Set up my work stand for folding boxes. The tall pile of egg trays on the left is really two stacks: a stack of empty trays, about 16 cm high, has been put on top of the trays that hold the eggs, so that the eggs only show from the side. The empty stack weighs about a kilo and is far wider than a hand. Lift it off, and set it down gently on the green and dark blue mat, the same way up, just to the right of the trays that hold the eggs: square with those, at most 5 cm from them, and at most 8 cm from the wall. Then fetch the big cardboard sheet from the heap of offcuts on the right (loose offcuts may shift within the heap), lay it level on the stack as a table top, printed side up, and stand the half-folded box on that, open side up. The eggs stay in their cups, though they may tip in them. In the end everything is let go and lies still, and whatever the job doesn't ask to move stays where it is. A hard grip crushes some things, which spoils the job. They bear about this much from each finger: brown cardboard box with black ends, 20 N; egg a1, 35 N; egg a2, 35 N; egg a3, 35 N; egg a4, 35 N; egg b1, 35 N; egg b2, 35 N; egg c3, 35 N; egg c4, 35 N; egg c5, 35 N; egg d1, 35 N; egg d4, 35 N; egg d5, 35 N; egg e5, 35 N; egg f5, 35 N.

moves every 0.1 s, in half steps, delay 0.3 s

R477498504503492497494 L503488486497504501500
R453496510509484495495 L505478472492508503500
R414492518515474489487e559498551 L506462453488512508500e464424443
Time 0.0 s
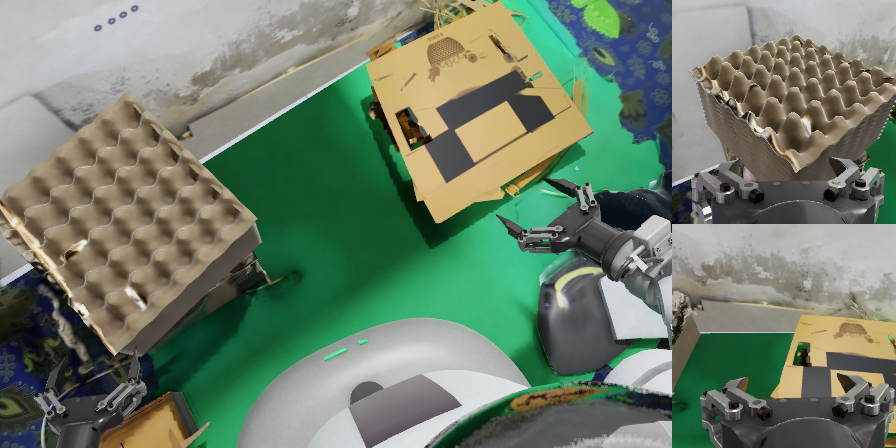C574 R568715323450559564580503560097e614679186 L413714264488558581599501514097e482681137

R389492519518466486490e573502576 L510450442486516509500e460398433
R370490514518458486484 L501460453480520512500
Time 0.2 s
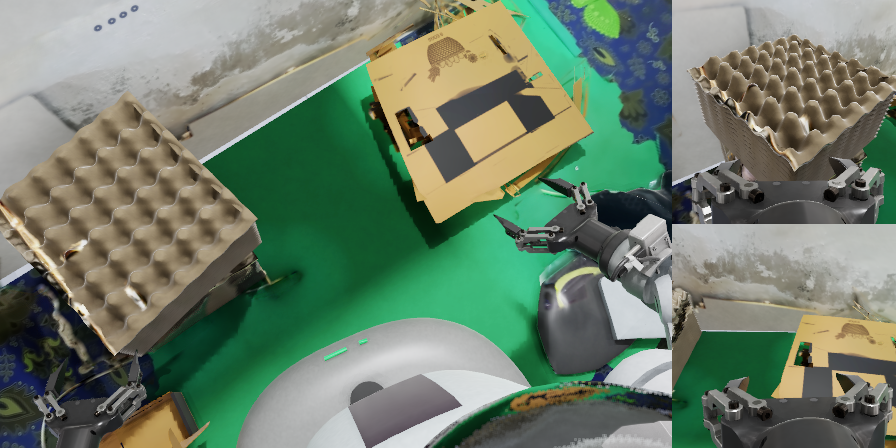C574 R564716324448558563577499564093e617679189 L414712261490559580599502511097e480677134

R375490518520460486489 L492470476480520512500
R378492516518462486484 L479484505482520512500
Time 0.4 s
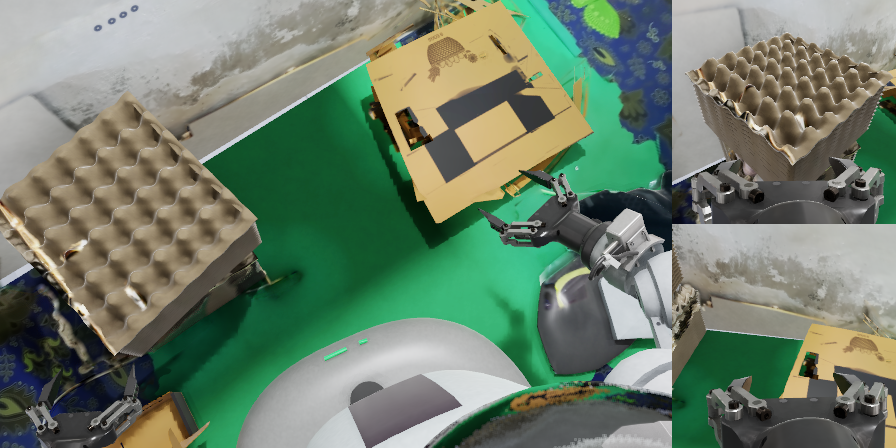C574 R554715326445557561569490572084e623680196 L415707255493563577600505505097e476670128

R380496515518462486489 L471496525482520512500e359454498
R380496515518462486484 L463504535481520510500e345444512
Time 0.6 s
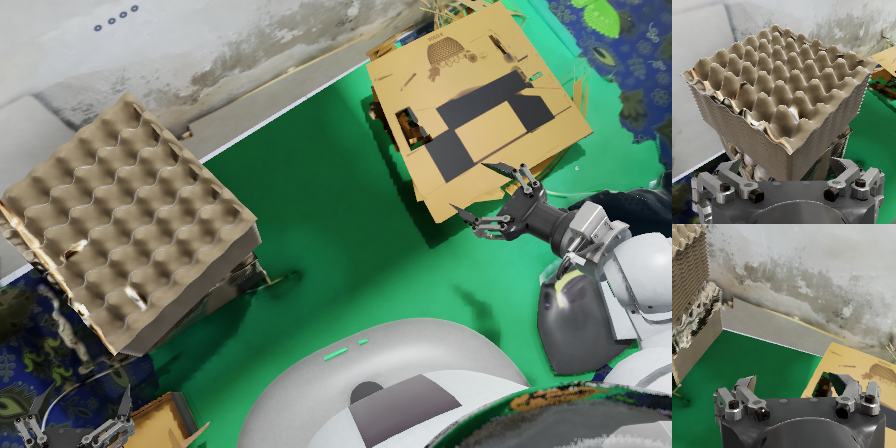C574 R542714328440556557558481579075e628683207 L414704252496568573600509497097e468664125

R382500516517462485488 L463510535479520509500
R383500514517462483484 L458508537480520512500
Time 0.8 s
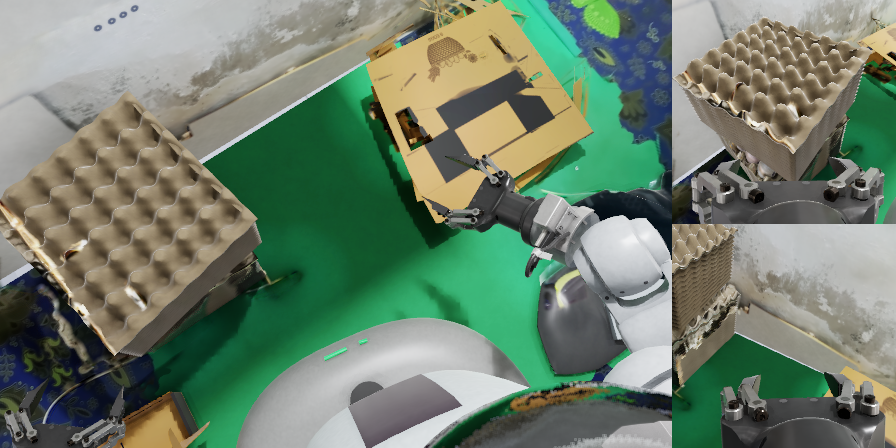C574 R530713331435555553546472585066e632686220 L412703255499572569599513489097e455660125

R385502513517462483489 L459506538481520510500
R383502512517462483484 L458510535480520512500
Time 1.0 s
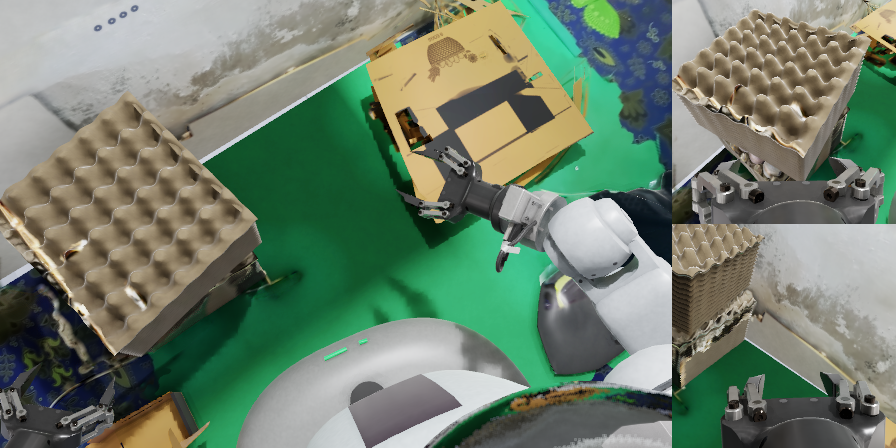C574 R518712333431555548533464588057e633689236 L408704259501578563597515480097e439654128

R385502515519464484489 L456510536480520512500
R385504515517464485484 L458508537481520510500
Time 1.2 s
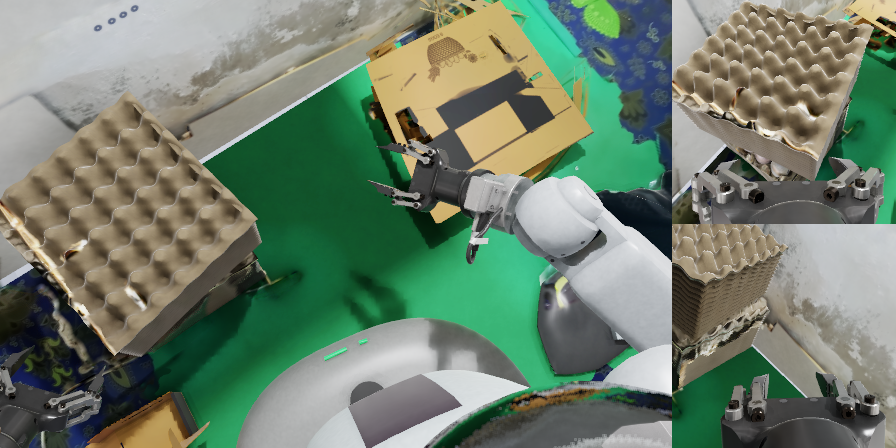C574 R506711335429556542519457588048e630691252 L405704263503582558594516471097e425646133

R383504514517462485489 L458506537481518510500e417444581
R384500517517464483484 L457506539480518512500e427452583
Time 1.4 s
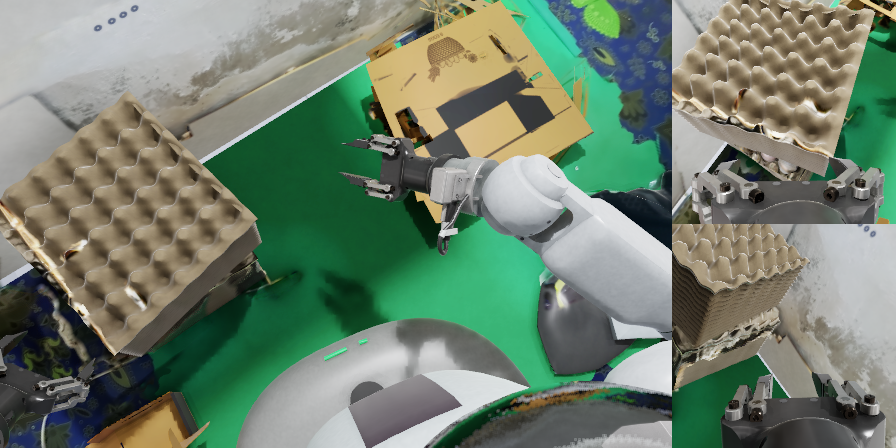C574 R495711337427557538504449586039e625692267 L401705267504586551591518462097e413639140

R383500514517464485489e391506591 L459506540480520512500
R380498515518462486484e384502581 L457506539481520510500
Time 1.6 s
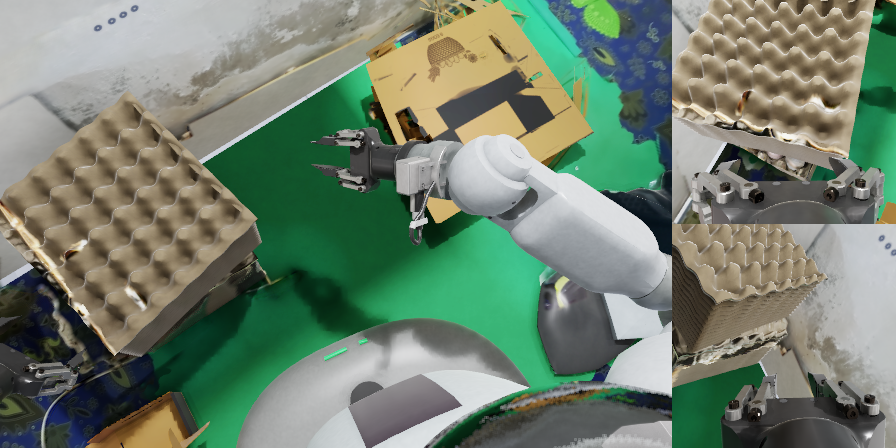C574 R483710339426559532490443582029e617692279 L397706271504589545587519455097e404633148

R379500517517464485489 L459506540481518510500
R395498517515470489484 L462504537486516509500
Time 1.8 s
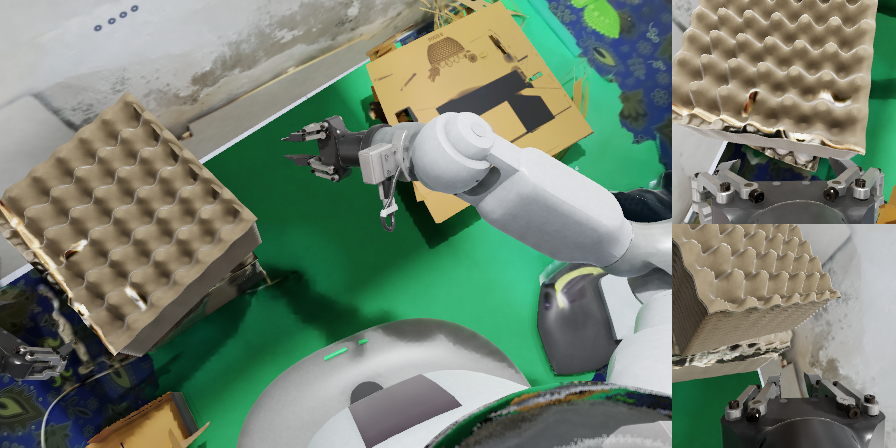C574 R472710341426561526476439575020e606692290 L393706275504592538582519446097e397629157

R409500512513474490489 L468504533486514508500
R437504508508482490500 L475504520490508505500
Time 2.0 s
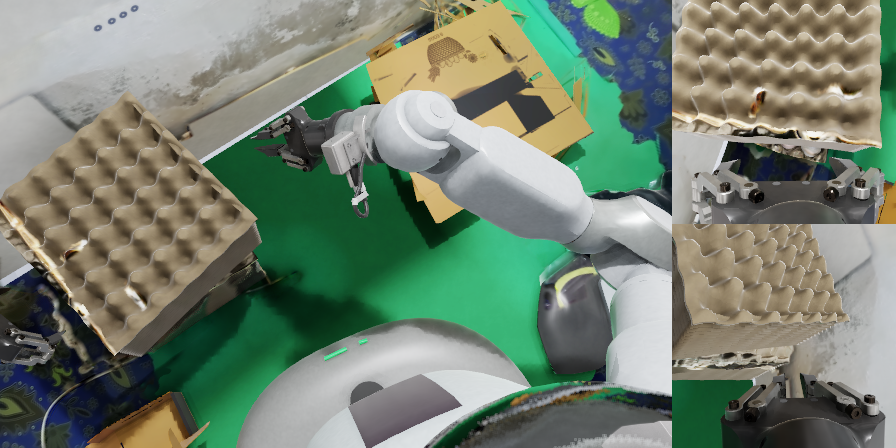C574 R460709344426564520463436567011e595691297 L389707279503595531577517439097e392628166

R455500506507488494500 L483500517494506504500
R478504502503492497500 L489500506
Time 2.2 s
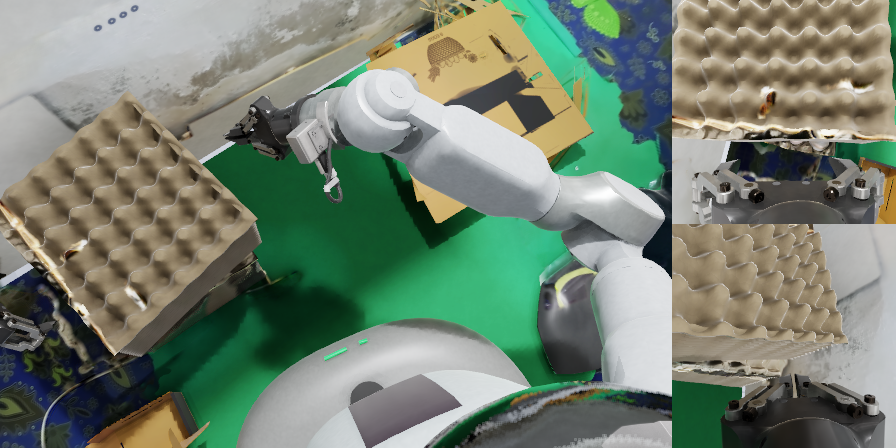C574 R451709345426566516454434560000e587688303 L386707282502597526573516434097e389627173

R493502502 L497500503
hold
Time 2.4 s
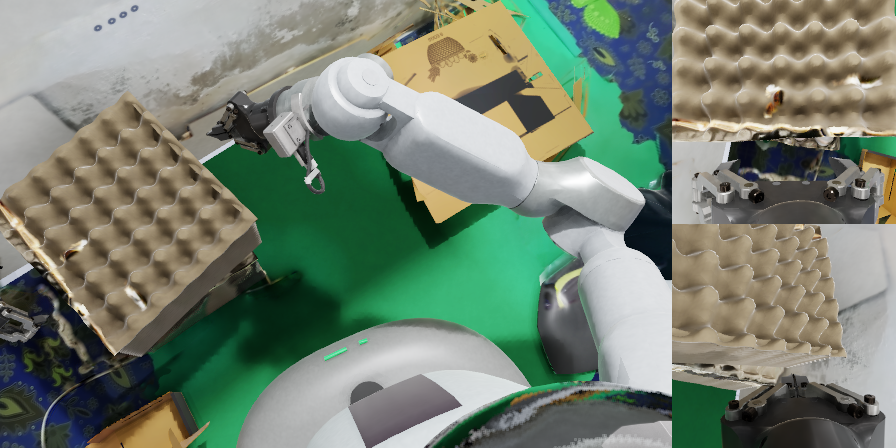C574 R446709346427567515450433556000e582686306 L385708284501597523572515432097e388627177

hold
hold
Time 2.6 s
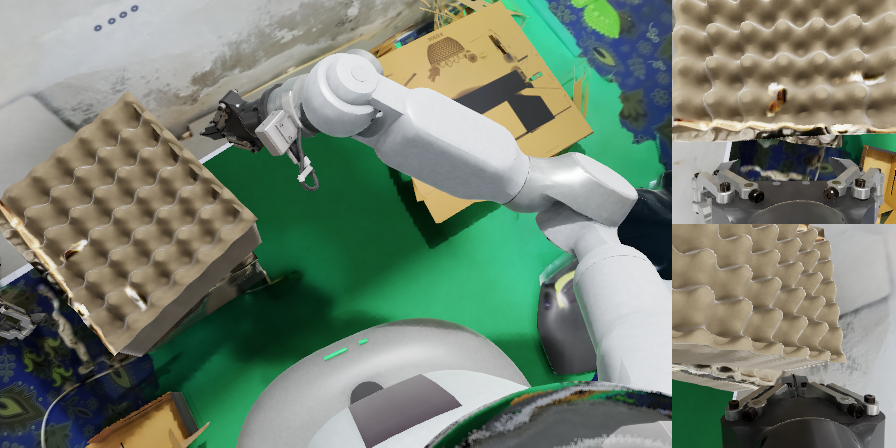C574 R446709346427567514449433555000e581686307 L385708284501597523571515431097e388627178

R493528491 L502528505
R485556483 L505558509
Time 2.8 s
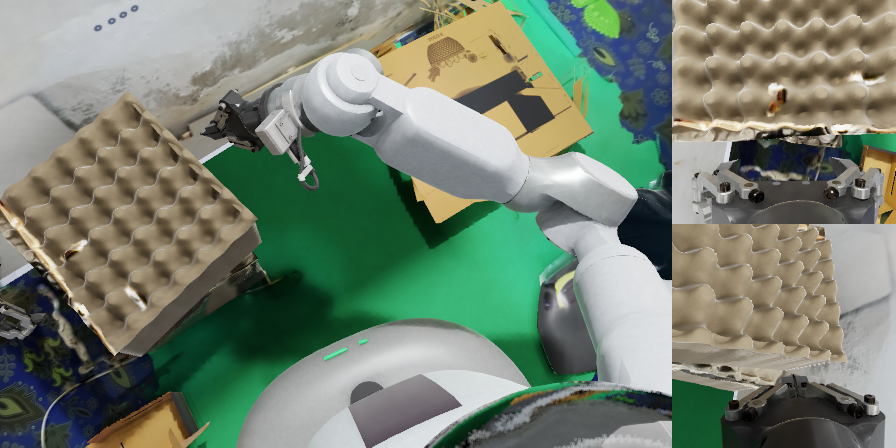C574 R446709346427567514449433555000e581686307 L385708284501597523571515431097e388627178

R487558478 L510558502
R488554482 L509552504
R487556489 L511558511
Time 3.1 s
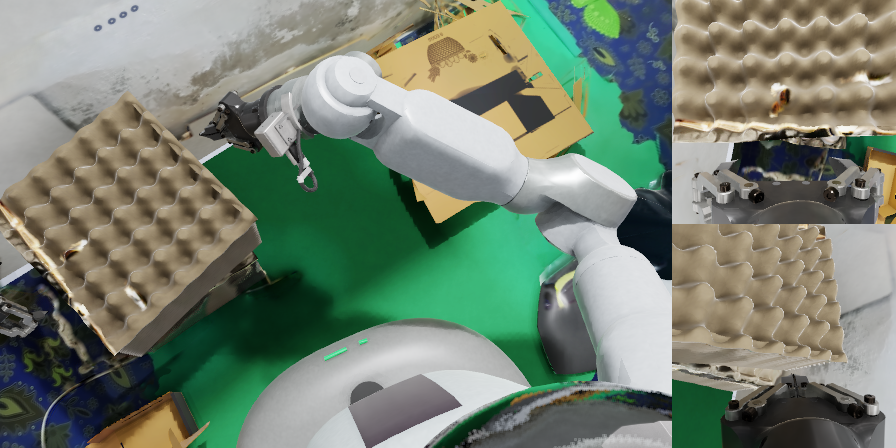C574 R444714345427567514450433555000e580687306 L385713286501597524571516432097e387627179

R483550478 L521546512
R478528474 L523526518
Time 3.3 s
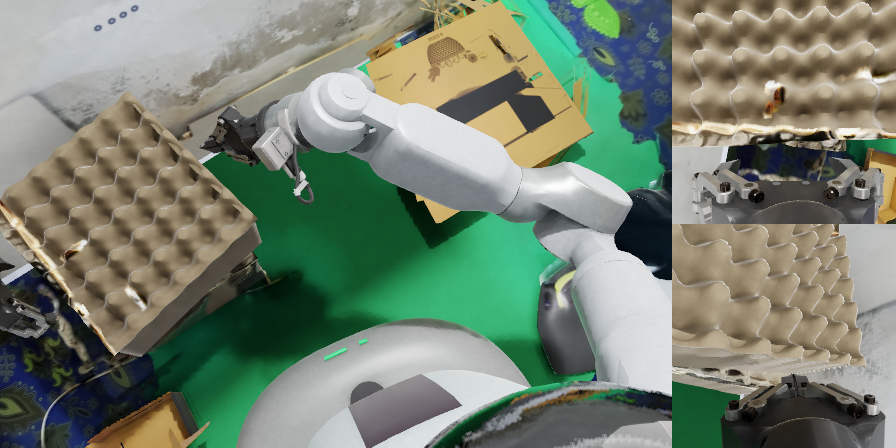C574 R443719344427567514450433554000e580689304 L386718287501597524571516432097e387627181

R472504463499498502500 L527506524503504499500
R472498457497494503500 L531498521503506497500
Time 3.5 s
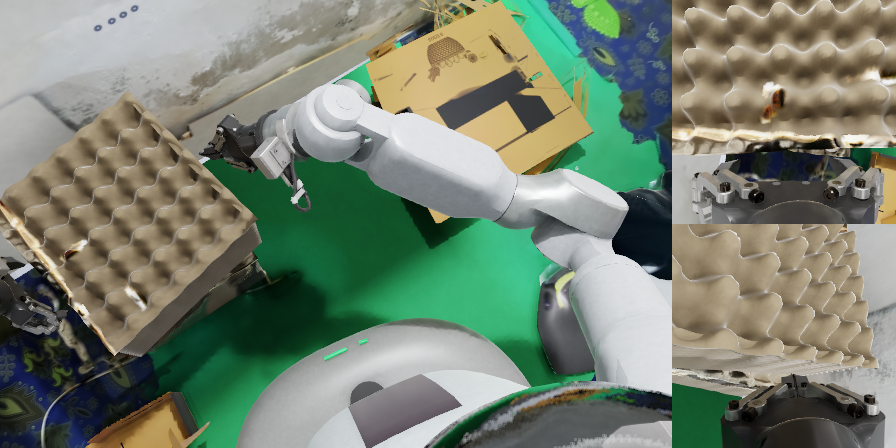C574 R442725342427567514449434555000e579691302 L387723287501597523571516432097e386628183

R468492445496490505500 L539492522504508495500
R461488431493486506500 L549488528505510493500
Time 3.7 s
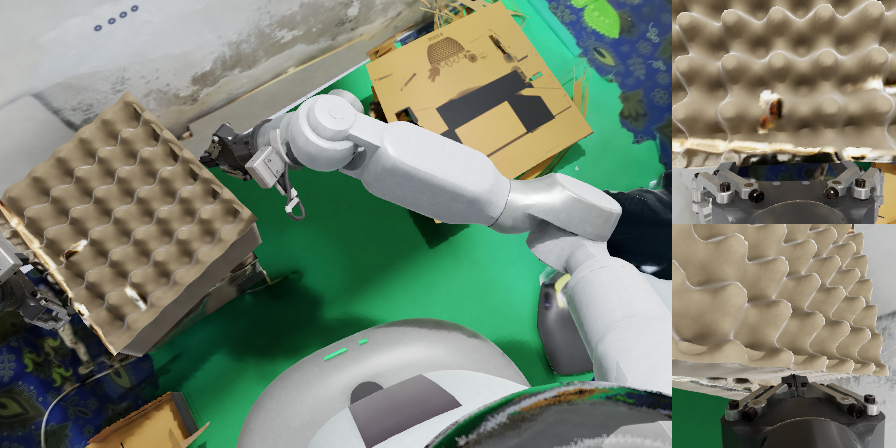C574 R440725340427567515449433555000e578692302 L389724290500597524571516432097e386628185

R460478433495486507500 L548480530507510494500
R458466436496486509500 L546474531507512492500
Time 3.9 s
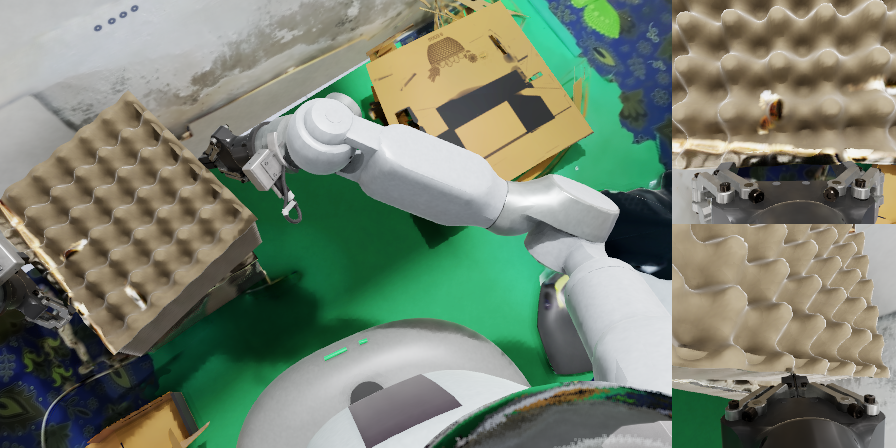C574 R439725340427567515450433555000e578692301 L389724290500597524571516432097e386628185

R459450435494486509500 L546456531507512494500
R461434435494486509500 L544440530507510494500
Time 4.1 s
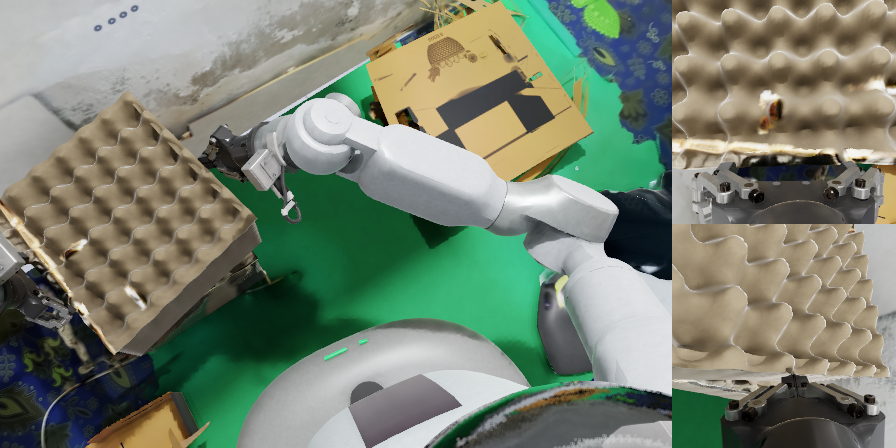C574 R439725341428567515450433555000e577692301 L389724290500597523571516432097e386628185

R458422438496486511500e484484519 L540436529509510495500
R458422436497486512500e486482520 L538438528508510497500
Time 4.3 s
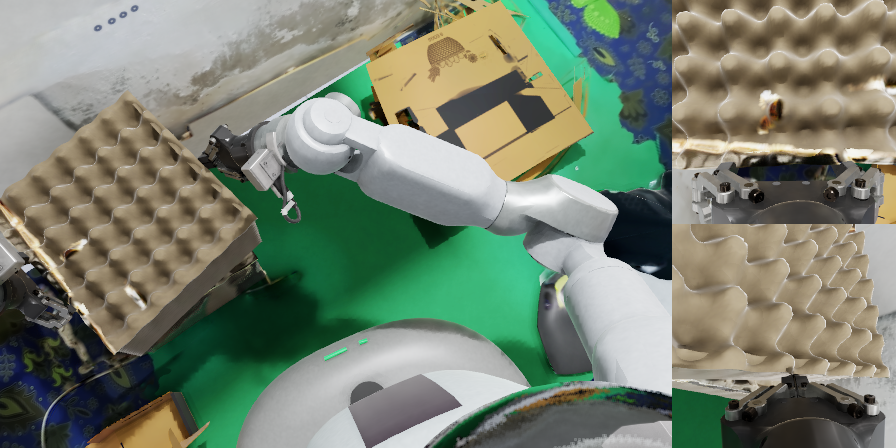C574 R440725340428568515449434555000e577691302 L389723289501597523571515432097e386628185

R464448434498486510500 L544456526506510496500
R465468435497486507500 L545472526507512494500
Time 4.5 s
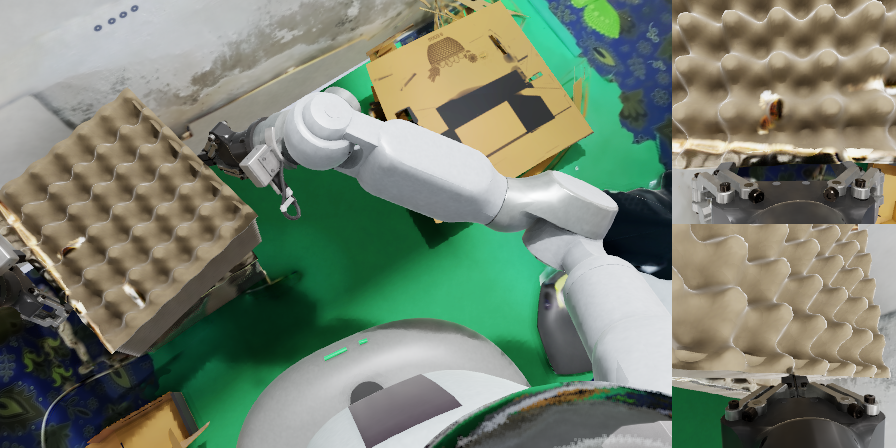C574 R439720341428568515449434555000e577690304 L389718290501597523572516432097e386627184

R464474432495486507500 L544478524507512494500
R464474434494486509500 L544478526507512494500
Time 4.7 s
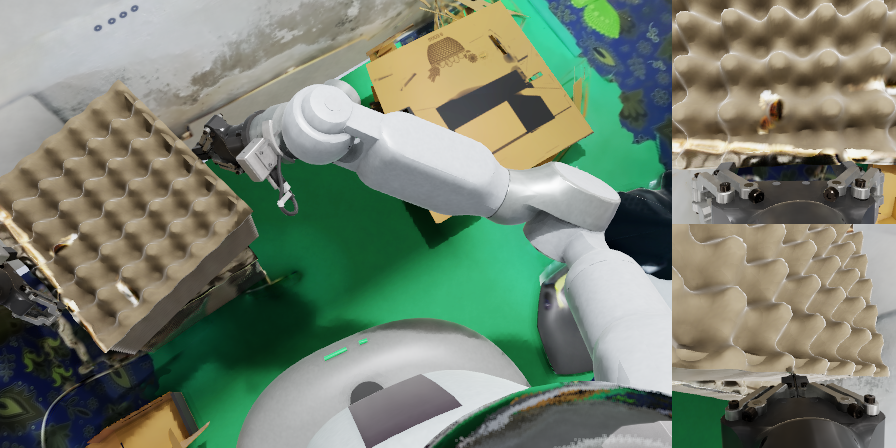C574 R439716341427567516450433555000e577688305 L388715290500597523572516432097e386627184

R462472433494486509500 L544480526507510494500
R462472433494486509500 L544480526507510494500
